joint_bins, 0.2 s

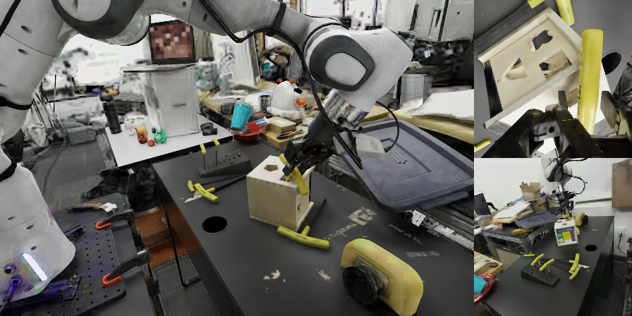R joints -17 46 -9 -72 21 89 -116, 590 -175 163, -33 43 -84, -93 0 36, 41. Camera 196 -633 490, 42 80 -43, 86 -50 -9

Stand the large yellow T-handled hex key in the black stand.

128 128 129 128 128 128 128 118
